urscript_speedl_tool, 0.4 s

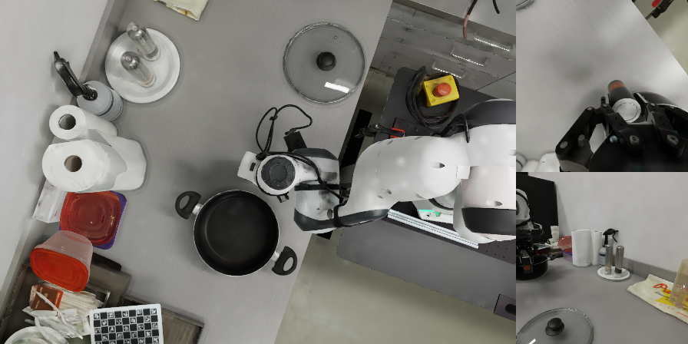R 43 1338 40, 1 100 0, 42 -1 -91, 42. Camera 1487, 0 100 4, 100 0 0

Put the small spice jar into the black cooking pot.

speedl(in_tool([-0.112, 0.060, -0.045, 0.00, 0.00, 0.00]), a=5)
rq_move(250)
